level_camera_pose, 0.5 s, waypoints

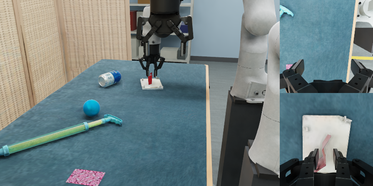R 58 415 1311, 1 100 0, 99 -1 13, 27. L 66 171 718, 3 100 1, 99 -2 -16, 85. Camera 473, 0 37 93, 100 0 0
R514604578501600500599499513027 L516543430503600501599498484085

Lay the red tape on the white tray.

R514585578501600500599499513071
